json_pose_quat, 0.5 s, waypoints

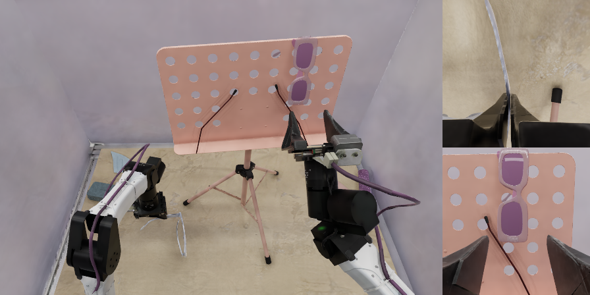R 314 -181 595, 81 5 59, 5 -100 2, 67. L 364 199 89, -4 7 -100, 98 17 -2, 2. Camera -126 2 1017, 65 0 -76, -1 -100 -1
{"right": {"position": [0.314, -0.181, 0.595], "rotation": [0.018, -0.452, -0.020, -0.891], "gripper": 0.067}, "left": {"position": [0.364, 0.199, 0.089], "rotation": [0.037, -0.642, -0.765, -0.017], "gripper": 0.002}}

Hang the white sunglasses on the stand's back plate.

{"right": {"position": [0.314, -0.180, 0.595], "gripper": 0.068}, "left": {"position": [0.352, 0.194, 0.113], "rotation": [0.050, -0.640, -0.767, -0.008], "gripper": 0.000}}
